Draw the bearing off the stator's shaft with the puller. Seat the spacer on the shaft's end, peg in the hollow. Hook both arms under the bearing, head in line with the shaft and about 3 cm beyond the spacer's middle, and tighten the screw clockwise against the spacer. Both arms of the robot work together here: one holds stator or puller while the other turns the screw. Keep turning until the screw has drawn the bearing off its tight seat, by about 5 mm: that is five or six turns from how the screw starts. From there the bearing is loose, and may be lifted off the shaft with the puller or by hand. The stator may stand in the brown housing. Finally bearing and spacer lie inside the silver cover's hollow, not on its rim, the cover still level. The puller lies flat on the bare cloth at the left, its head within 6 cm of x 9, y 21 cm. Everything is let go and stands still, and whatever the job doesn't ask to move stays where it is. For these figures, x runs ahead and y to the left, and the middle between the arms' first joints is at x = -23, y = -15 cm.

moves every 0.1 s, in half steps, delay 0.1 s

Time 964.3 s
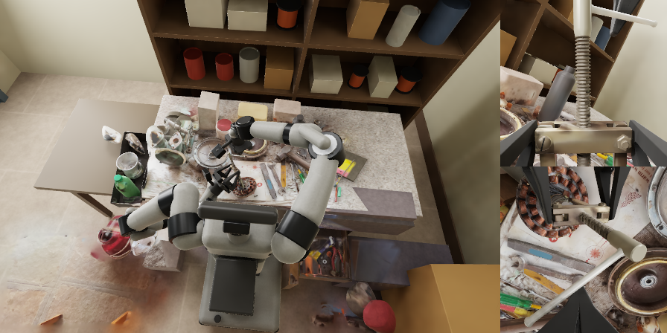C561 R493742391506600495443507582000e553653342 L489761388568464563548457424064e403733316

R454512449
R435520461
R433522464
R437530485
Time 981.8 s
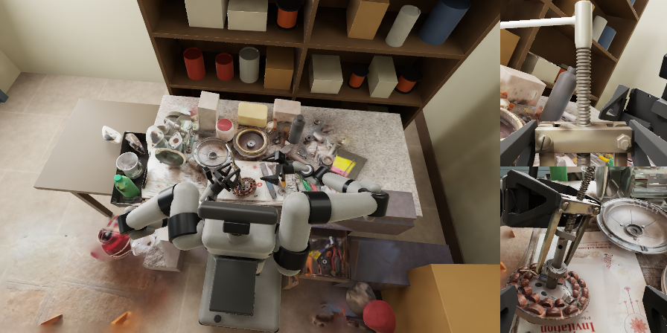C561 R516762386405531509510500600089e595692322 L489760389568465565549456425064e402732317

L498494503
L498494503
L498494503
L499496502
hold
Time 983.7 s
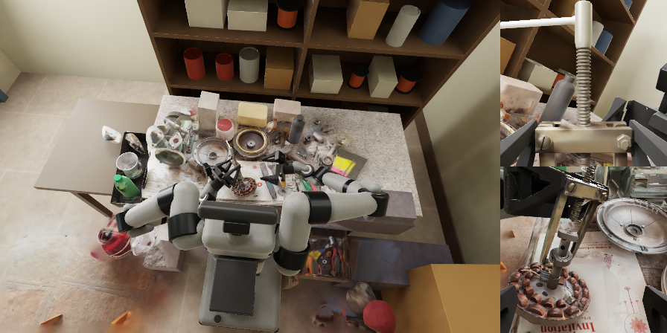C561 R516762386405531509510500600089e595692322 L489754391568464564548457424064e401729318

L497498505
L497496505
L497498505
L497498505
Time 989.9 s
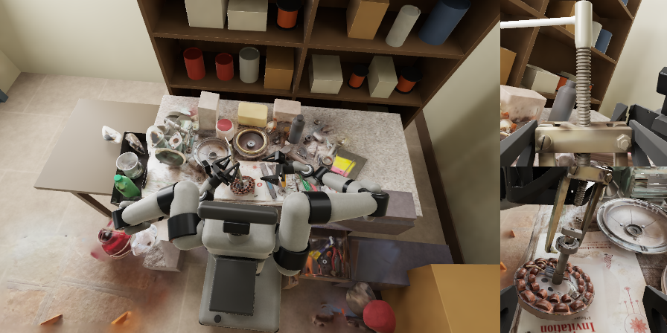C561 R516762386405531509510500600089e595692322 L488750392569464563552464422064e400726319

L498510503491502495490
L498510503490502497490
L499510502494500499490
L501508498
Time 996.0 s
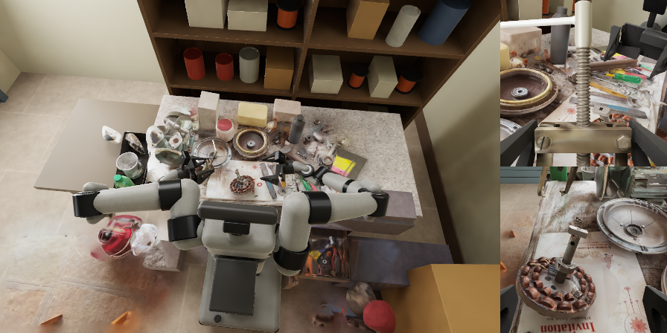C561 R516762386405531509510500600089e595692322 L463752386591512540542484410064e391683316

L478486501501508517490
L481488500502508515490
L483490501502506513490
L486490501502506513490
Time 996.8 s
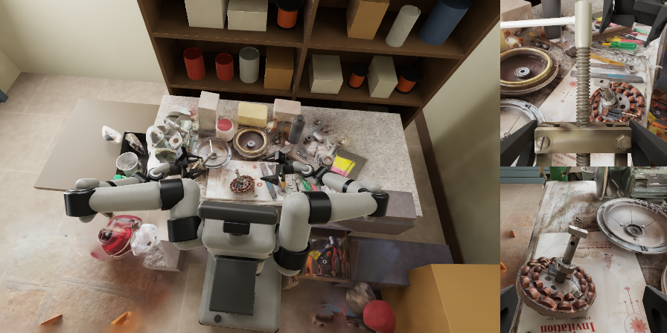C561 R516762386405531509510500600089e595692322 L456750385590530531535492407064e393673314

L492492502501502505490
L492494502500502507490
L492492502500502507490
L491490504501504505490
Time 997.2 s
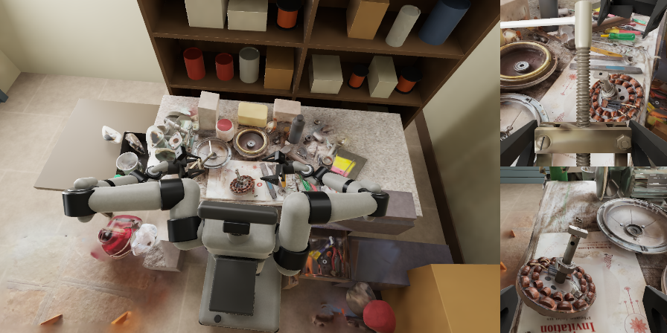C561 R516762386405531509510500600089e595692322 L454750385589534529533493406064e394670313

L492492502501504505490
L491492504502502508490
L489494503502502508490
L489490503503502507490
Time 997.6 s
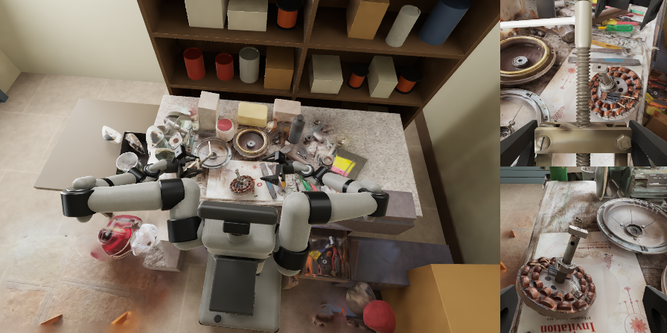C561 R516762386405531509510500600089e595692322 L452749385588539526531495405064e394668313

L490492501501502505490
L489492503500502507490
L493492503501502505490
L498492503
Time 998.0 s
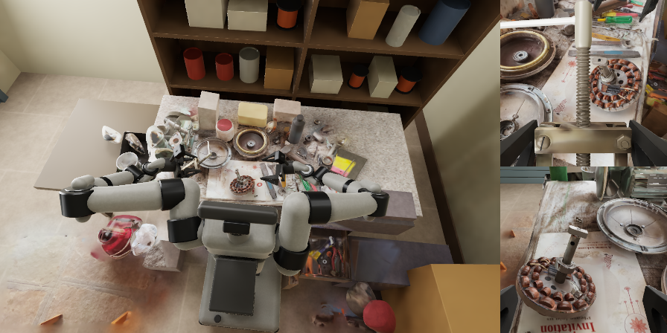C561 R516762386405531509510500600089e595692322 L450749384587543525529497404064e395667312

L501494503
L501494503
L501494503
L501496503
hold
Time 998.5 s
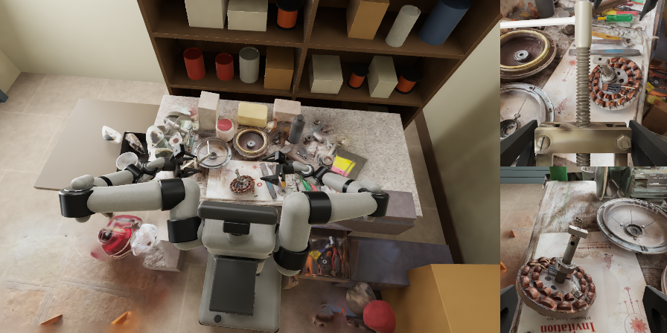C561 R516762386405531509510500600089e595692322 L450748385587543525529497404064e395666312

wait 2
L498506499500504504490e499502502
L491528492497510512490e497508505
L479556485495518523490e494518510
L464582483494522534490e491528515
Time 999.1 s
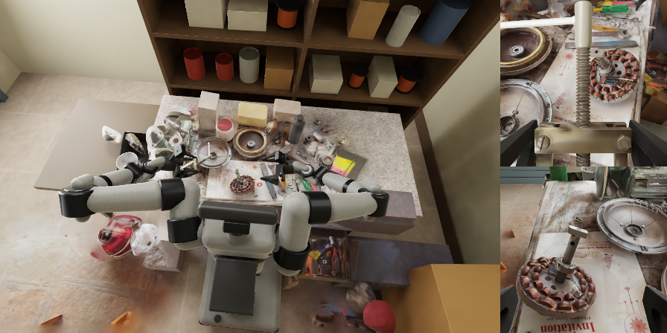C561 R516762386405531509510500600089e595692322 L449751384585549520523499403064e395667312

L450600482491524541490e489536519
L433606487493524547490e490540520
L418604497494522548490e490542520
L408594505494518548490e491544518
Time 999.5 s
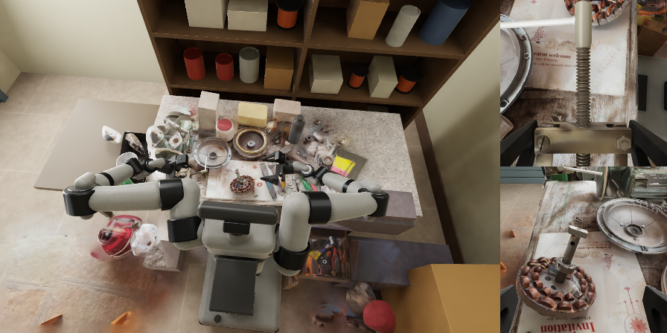C561 R516762386405531509510500600089e595692322 L437770382567575504505500400064e393673316

L409582508495512546490e492540516
L419564514498508538490e494534513
L437546515498506529490e495528511
L458532507499502518490e498520508
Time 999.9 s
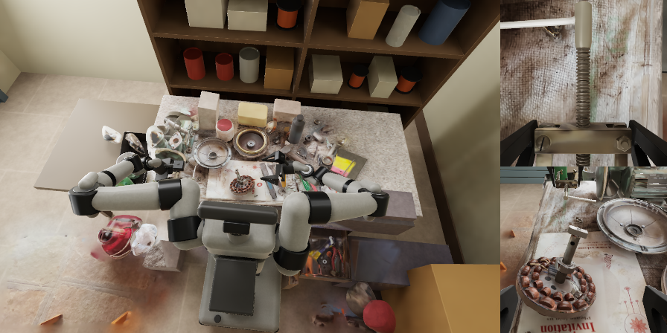C561 R516762386405531509510500600089e595692322 L419784385540592498496499400064e392679318

L486518496499500506490e499510502
L496510495
L496508495
L496508495
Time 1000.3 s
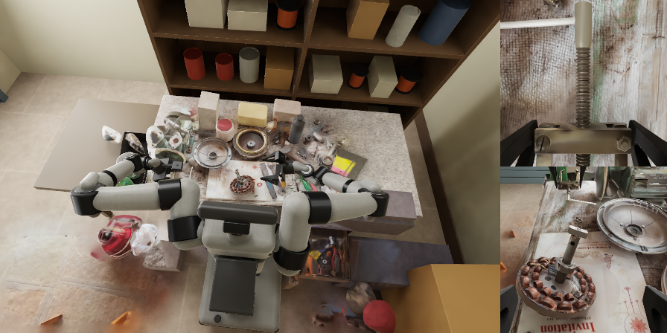C561 R516762386405531509510500600089e595692322 L415786385535594497495499400064e391681319

L499506495
L499506495
L496506495
L498506496
L499504497
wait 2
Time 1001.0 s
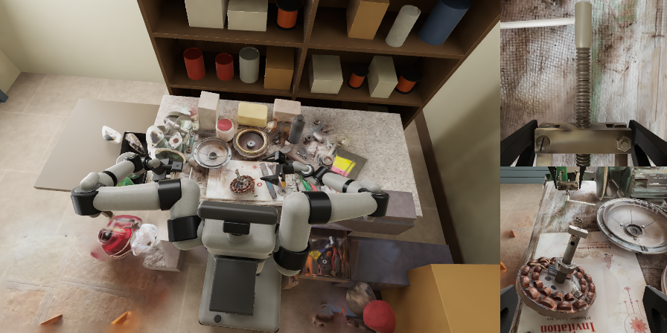C561 R516762386405531509510500600089e595692322 L415787385535594497495498400064e391682319

L500504500
L500508500
L500510500501500498490
L500510500
L500508500502502497490
L504508500
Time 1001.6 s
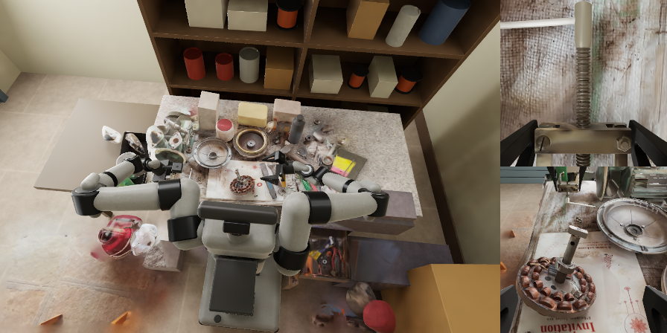C561 R516762386405531509510500600089e595692322 L415789385535593497496499400064e391683319

L502508501
L503508502502502497490
L501508503
L501506503
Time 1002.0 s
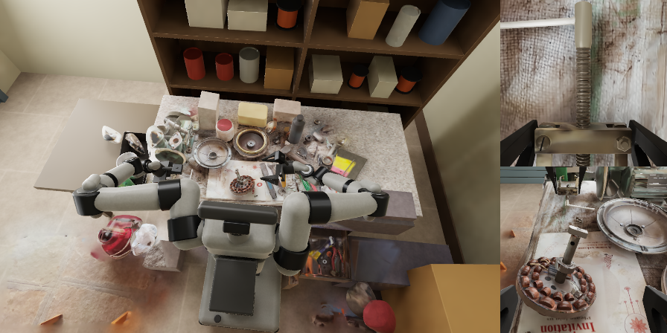C561 R516762386405531509510500600089e595692322 L415791385537593498495499400064e391684320

L502506504504502498490
L503504507
L502506504
L502506504
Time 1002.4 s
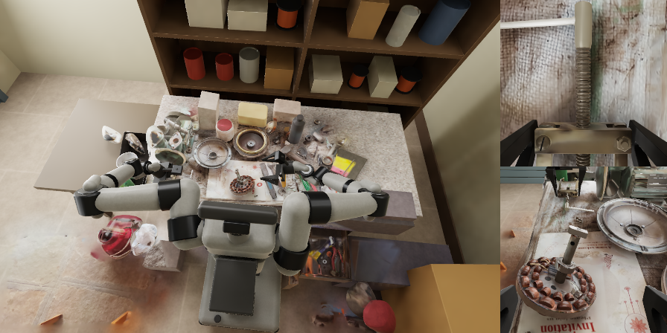C561 R516762386405531509510500600089e595692322 L415793385538593498495500400064e391686320

L502504504
L502504504
L501504505
L502504504
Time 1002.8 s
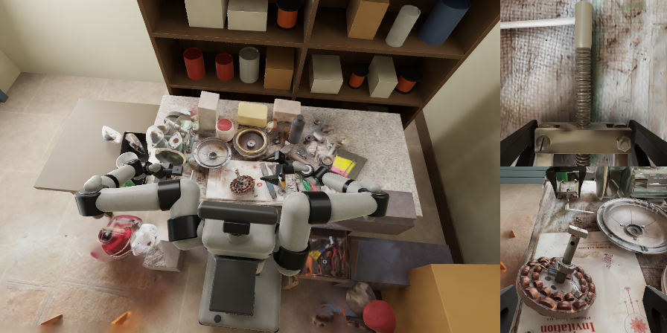C561 R516762386405531509510500600089e595692322 L415794385538593499495501400064e391687320

L501506503
L501508503
L500500500
L500500500
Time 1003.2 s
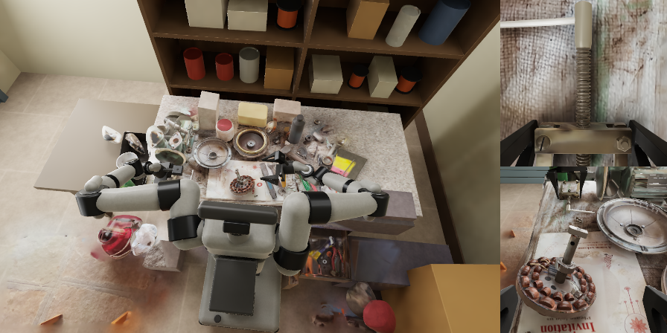C561 R516762386405531509510500600089e595692322 L415795386538593499494501400064e391688320

hold
hold
L500500500500500500520
L500500500500500500520
L500500500500500500518
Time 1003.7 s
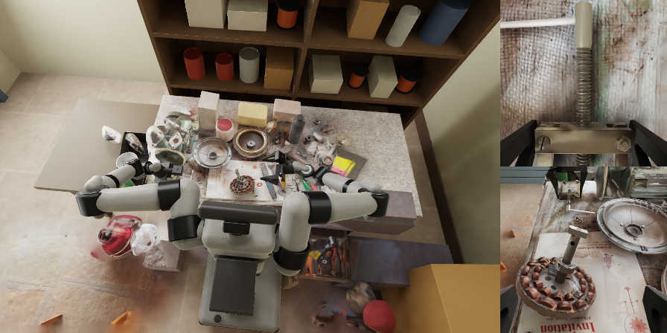C561 R516762386405531509510500600089e595692322 L415795386538593499494501400072e391688320

hold
hold
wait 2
L500482500
L501462498
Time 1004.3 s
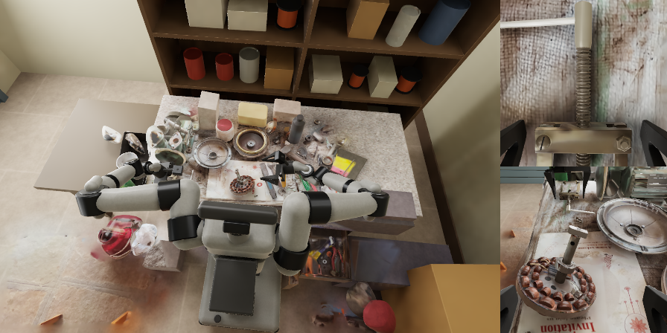C561 R516762386405531509510500600089e595692322 L415794386538592499494501400082e391687320

L500430500
L496408502
L495396504
L496392502
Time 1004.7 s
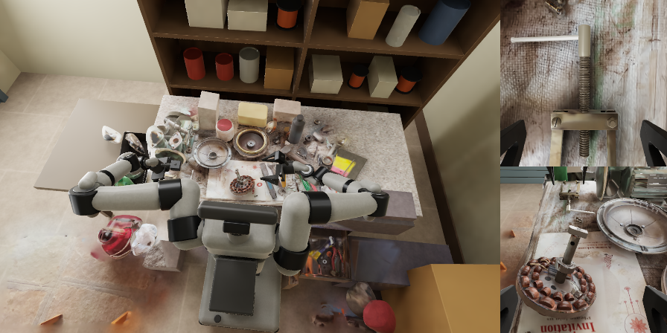C561 R516762386405531509510500600089e595692322 L415781386538592499494501400082e392678318

L497432501
L497476501
L504500493
L504502493
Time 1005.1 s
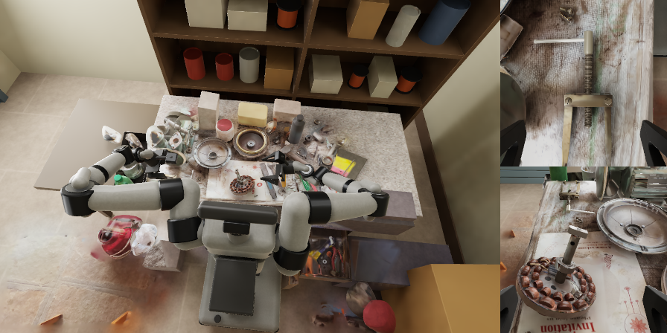C561 R516762386405531509510500600089e595692322 L414769387537593500494503400082e394669315

L503502495
L502500497
L504500498
hold
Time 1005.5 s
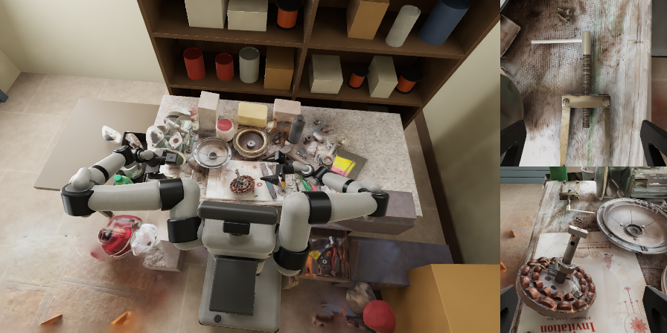C561 R516762386405531509510500600089e595691322 L414770386537593500494502400082e394669315

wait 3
R484502504491498492493
R470504507482496484493
R455496508479494480487
R445492506479492480491
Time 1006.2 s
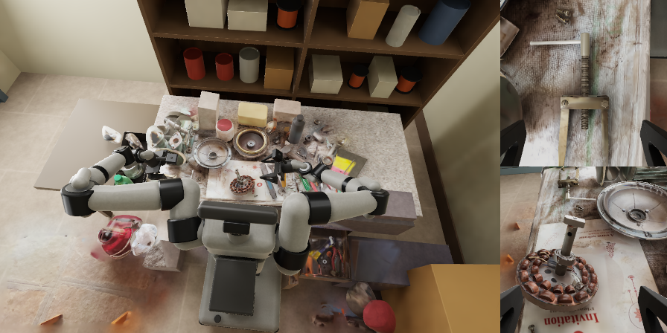C561 R514764388408539507511508599080e593690324 L414770386537593499494502400082e394669315

R449498504477492479487
R450500505477490479492
R450500505477490479487
R452498506476492478491
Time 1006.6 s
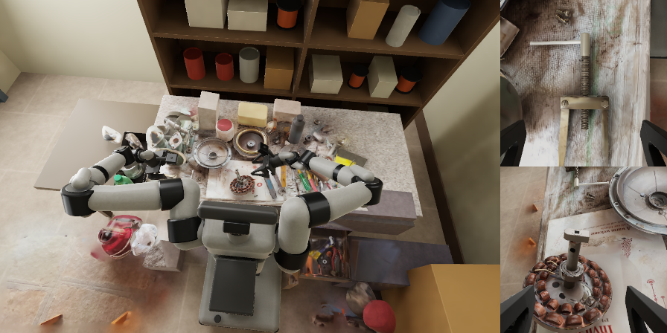C561 R504764388415553494508524597062e589687331 L414770386537593499494502400082e394669315

R462500509481494481490
R464500509488496488495
R476502504492498493500
R483506501
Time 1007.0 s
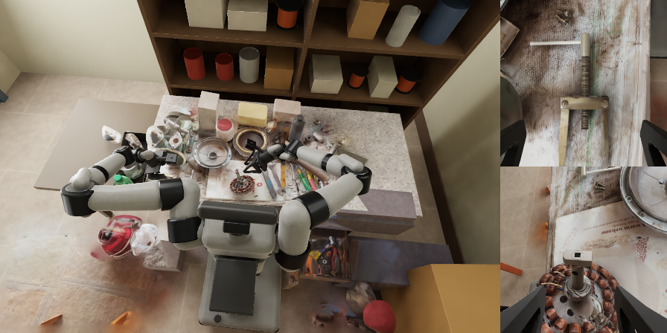C561 R497765389422561484508535593049e583686338 L414770386537593499494502400082e394669315

R486506503
R489508503
R487510502
R488512500
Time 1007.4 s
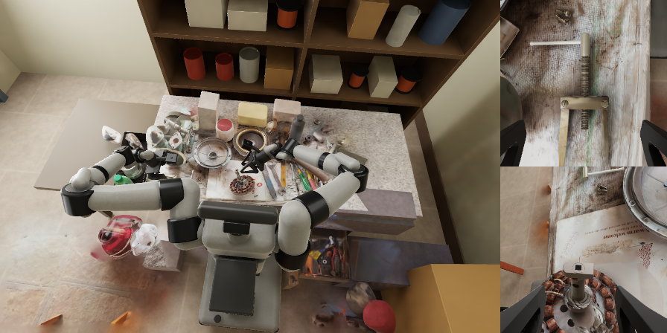C561 R494766389423561483507535594049e581687340 L414770386537593499494502400082e394669315

R488512500
R493510500
R497508501
R500506500
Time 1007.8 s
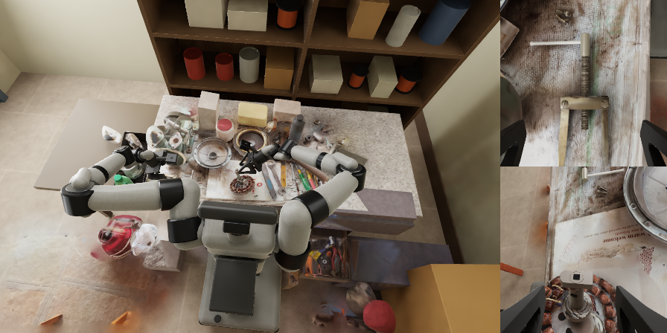C561 R492767389422561483507535594049e580688341 L414770386537593499494502400082e394669315

R502506501
R502506501
R500506500
R500504500
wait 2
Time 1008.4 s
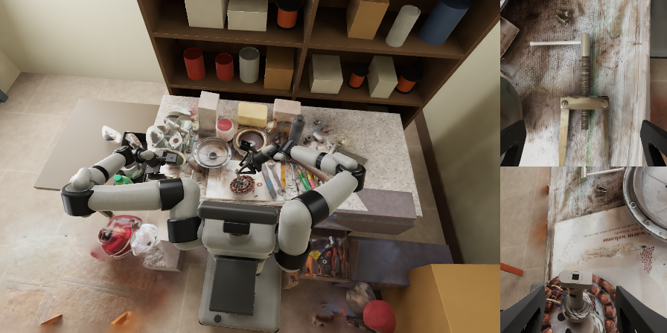C561 R492767389423561483508535593049e580688341 L414770386537593499494502400082e394669315

hold
R495506497501502498494
R489508495501504498494
R486508492501502498500
R485508486501502498500
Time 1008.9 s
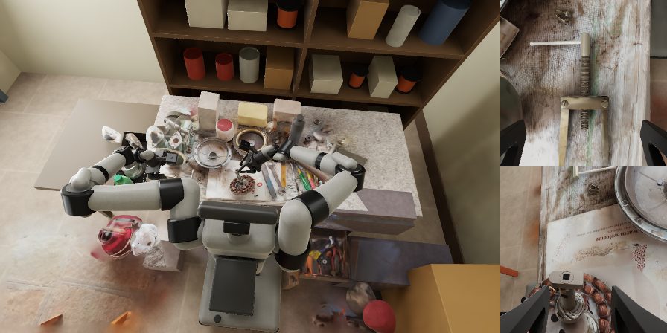C561 R492769390423563487511533594043e580688341 L414770386537593499494502400082e394669315

R483506485
R482506484498502499500
R488506486
R491504488500500500460
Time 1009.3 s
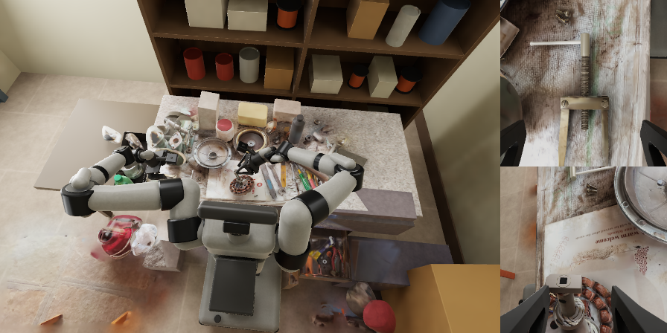C561 R489770389424564489513532594043e579689342 L414770386537593499494502400082e394669315

R496504491500500500460
R500508496501500498472
R503508495498500499492
R502504497
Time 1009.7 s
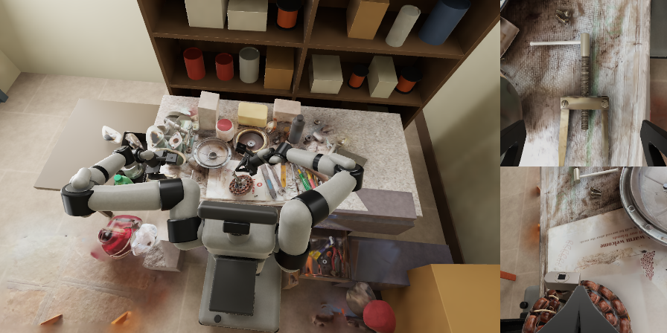C561 R488770388423563489513533594000e579689342 L414770386537593499494502400082e394669315

hold
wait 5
R503498499500500500540
R504496500500500500540
R500492496505498491538
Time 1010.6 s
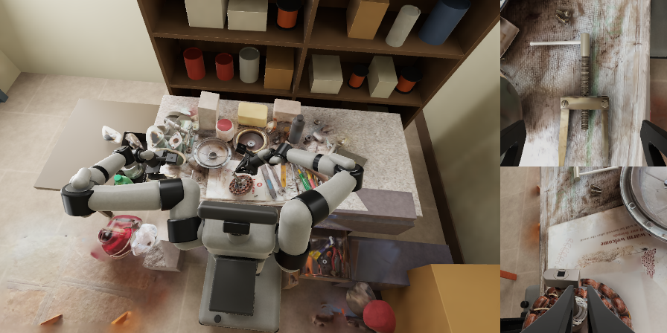C561 R488770388424563488513533593020e579689342 L414770386537593499494502400082e394669315

R492490490511496486517
R487484490514494485505
R486482492515494483500
R486488492514496485500
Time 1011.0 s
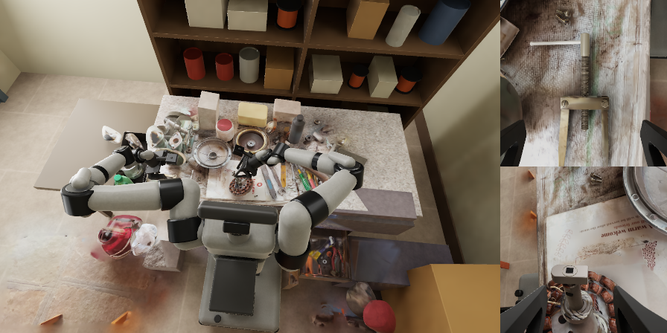C561 R489770386430571491515527595047e578686342 L414770386537593499494502400082e394669315

R482490491513496487500
R487498494508496491500
R485502498
R490502501
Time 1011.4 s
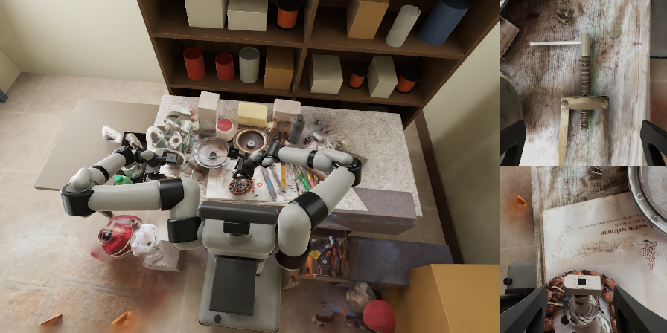C561 R486769384436577493515521597047e576684343 L414770386537593499494502400082e394669315

R491506499
R492510502
R493508500
R496504500
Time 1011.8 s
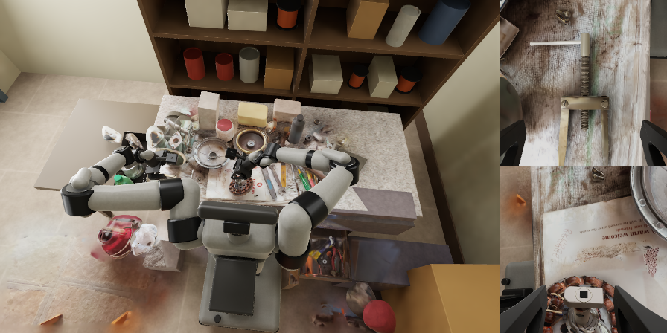C561 R484770384436577493514520597047e575684344 L414770386537593499494502400082e394669315

hold
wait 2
R501500505502502501491
R502500508500502500491
R502498508500500500489
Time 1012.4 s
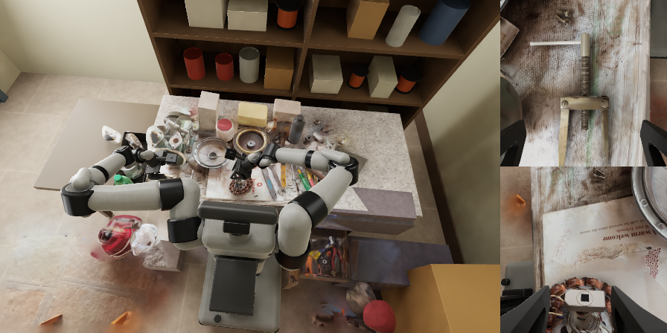C561 R484771384437577494515520597040e575685345 L414770386537593499494502400082e394669315

R500498504500500500494
R496496502
R496496502
R499496502
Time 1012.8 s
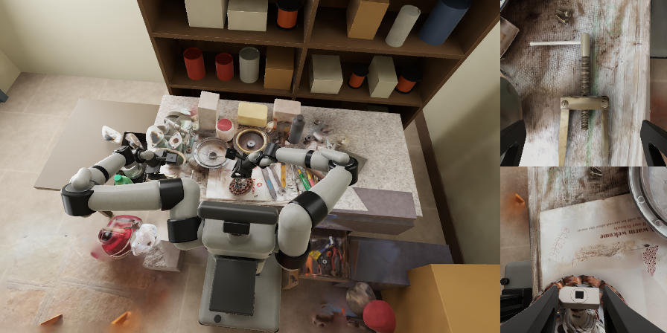C561 R484771385437577494515520597031e574685345 L414770386537593499494502400082e394669315

R499496502
R498496503502500501468
R499496502502500501468
R499496502502500501475
R497496501501500503475
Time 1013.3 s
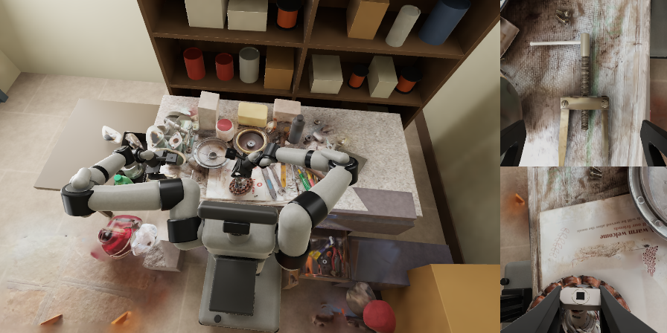C561 R484771385437577494515520597026e574685345 L414770386537593499494502400082e394669315

R497496501501500503475
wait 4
R491486504
R485474505498498499490
R476480516499504495490
R470494526502512489490
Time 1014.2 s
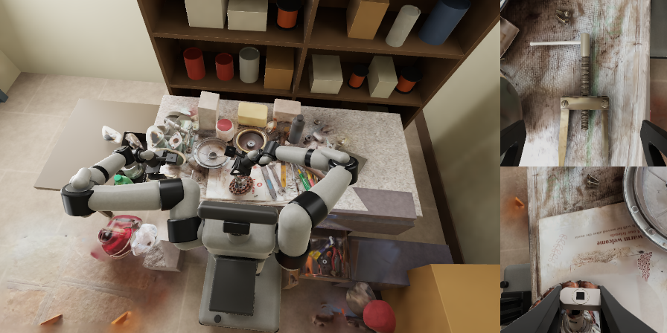C561 R483768386436577494516520597025e573685346 L414770386537593499494502400082e394669315

R465512542504522486490
R464526551504528482490
R476522528502516489490
R471524520501516491490
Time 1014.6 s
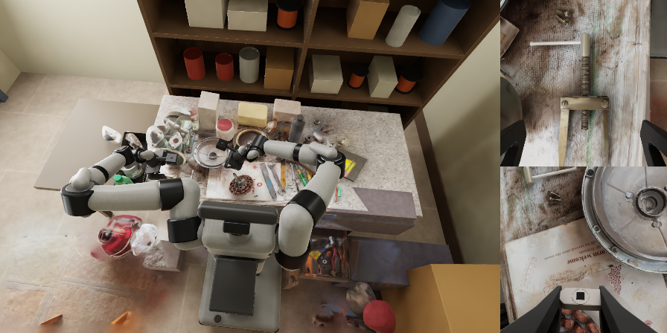C561 R475769395443582507531514594025e565688351 L414770386537593499494502400082e394669315

R471530541502526485490
R475522529503516488490
R464520520502514489490
R469530540502526485490
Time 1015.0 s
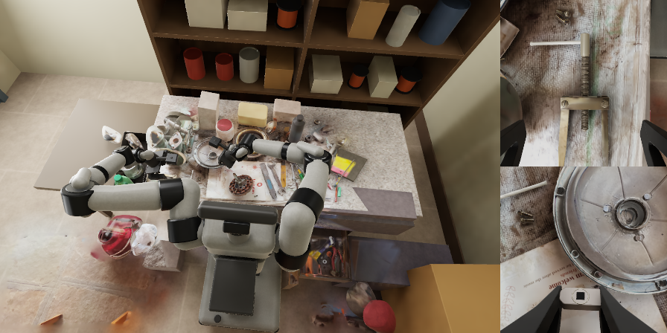C561 R470773402451586517544508589025e556693356 L414770386537593499494502400082e394669315

R477524526500518488490
R470524510499514490490
R474532527502522485490
R480542525502516489490
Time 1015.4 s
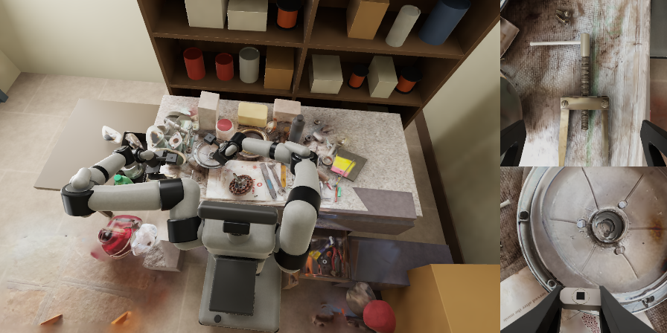C561 R466778410462589526558501581025e547698358 L414770386537593499494502400082e394669315

R473538507
R484538507
R496538507e472504499
R495532501e477500500
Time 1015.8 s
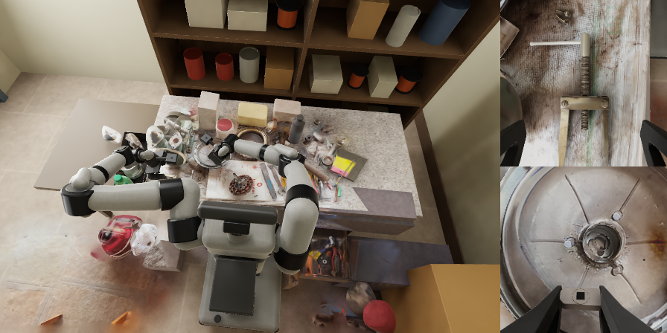C561 R462785413465590528562499579025e538703359 L414770386537593499494502400082e394669315

R498518499
R492506502
R496512502
R500518504
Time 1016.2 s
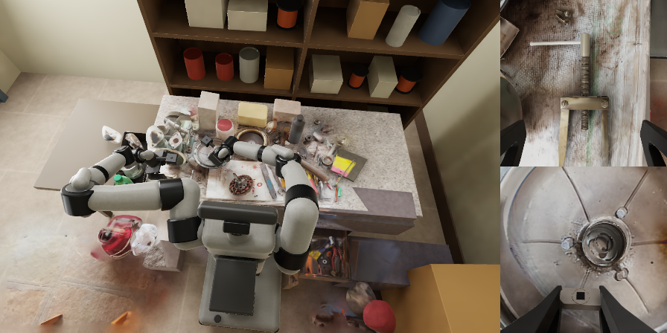C561 R461789414466590528562500579025e535703359 L414770386537593499494502400082e394669315

R498520499
R497518498
R498518499
R501514498
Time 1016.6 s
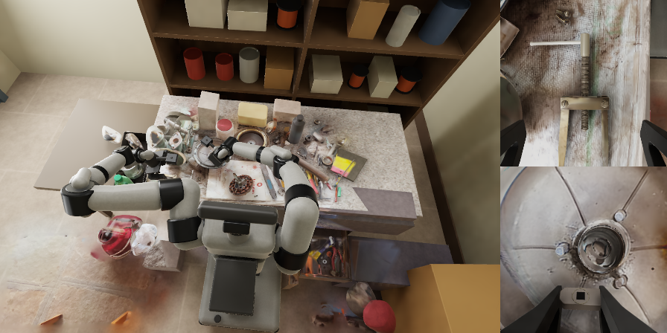C561 R461791415466590528562499578025e534705359 L414770386537593499494502400082e394669315

R500508496
R502506497
R502506497
R502506497e493492500
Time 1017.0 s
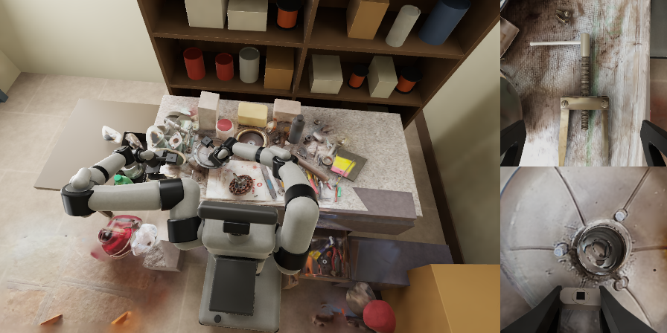C561 R461792415466590528562500578025e533705359 L414770386537593499494502400082e394669315

R502506497e493492500
hold
R500496504
hold
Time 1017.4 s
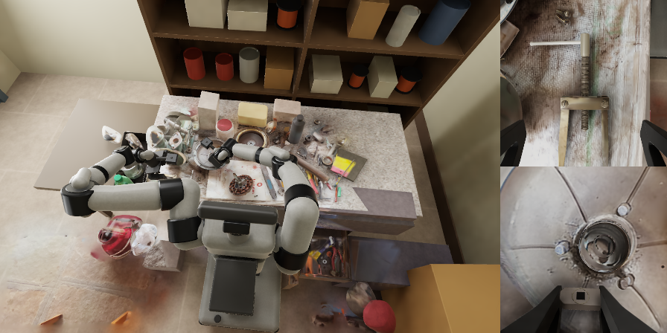C561 R461793414466590527562499579025e533705359 L415770386537593499494502400082e394669315

hold
hold
hold
hold
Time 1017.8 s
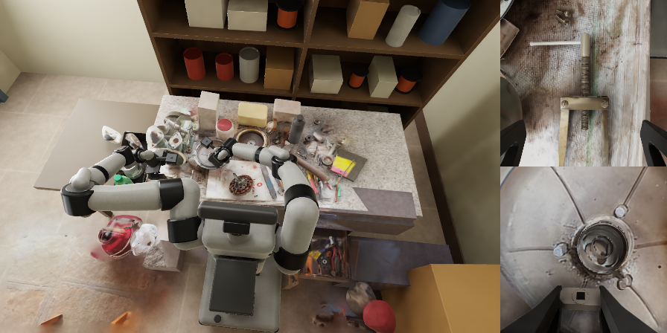C561 R461793414466590527562500579025e532704359 L415770386537593499494502400082e394669315

hold
R503506499
R503510502
R504514500
R503516499498500499490
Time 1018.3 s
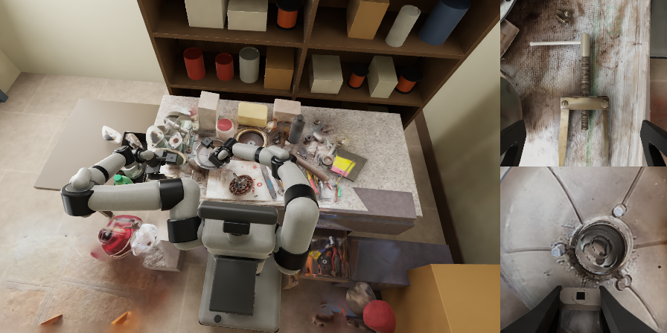C561 R461794415466590527562500578025e532704359 L415770386537593499494502400082e394669315

R501516498
R500514496
R500514496
R500516496
